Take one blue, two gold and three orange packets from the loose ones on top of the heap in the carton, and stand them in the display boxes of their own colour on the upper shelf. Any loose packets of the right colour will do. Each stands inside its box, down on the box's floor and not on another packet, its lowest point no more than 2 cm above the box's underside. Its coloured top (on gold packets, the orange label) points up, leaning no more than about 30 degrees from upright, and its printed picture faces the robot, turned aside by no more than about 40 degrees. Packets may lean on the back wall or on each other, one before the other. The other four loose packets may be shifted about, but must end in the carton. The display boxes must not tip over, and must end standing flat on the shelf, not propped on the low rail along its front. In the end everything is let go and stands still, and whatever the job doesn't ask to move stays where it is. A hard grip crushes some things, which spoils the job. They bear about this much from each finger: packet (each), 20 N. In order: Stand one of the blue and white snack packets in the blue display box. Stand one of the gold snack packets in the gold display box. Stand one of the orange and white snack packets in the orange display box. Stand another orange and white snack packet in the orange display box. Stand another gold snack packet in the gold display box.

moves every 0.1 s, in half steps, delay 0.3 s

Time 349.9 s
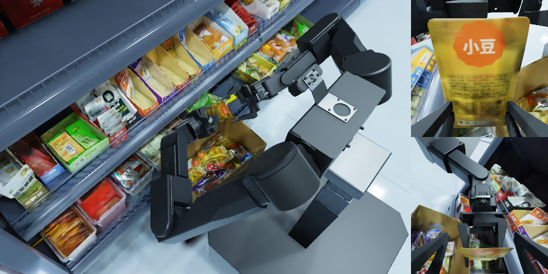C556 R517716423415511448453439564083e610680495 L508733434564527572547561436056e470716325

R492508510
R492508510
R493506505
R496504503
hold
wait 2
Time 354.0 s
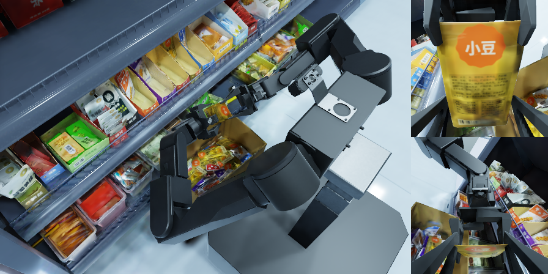C556 R515717424414513450453439564057e610681495 L506733432565526572547561436079e470715322

R512418532469544499500 L486498423476484488500
R505424540471546499500 L474498423474480492500
R499426543469544499500 L472496424474480492500
R487436553469544499500 L476496423474482490500
R476440559472542501500 L475498425474482492500
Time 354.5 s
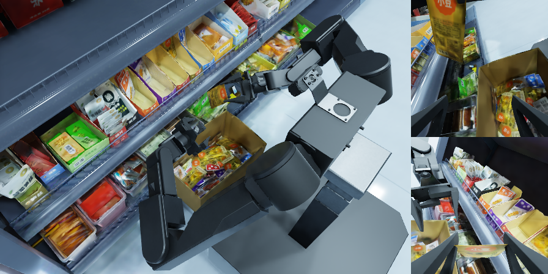C556 R513704437402509485482454587057e612682494 L494731415554537576562543435079e468705304

R464454569476538502500 L475498425474480492500e511448435
R455460579480534503500 L478498425472480493500e513446437
R445470579488524502500 L478498425474482490500
R441480582496518503500 L478494425474482492500
R441492578500512502500e489502498 L475498425472480493505
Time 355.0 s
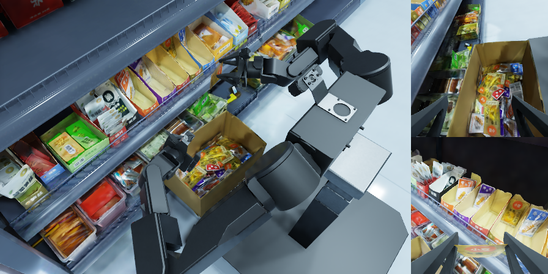C556 R508692453403513520517477596057e607685493 L486732397543550575578521441079e469693288

R436498572502508502500 L480498424472482491505
R459500554500508502500 L494500454483490495500
R486504533500506498500 L508504478494500499500
R498496513 L520502498
R500494510 L520502500
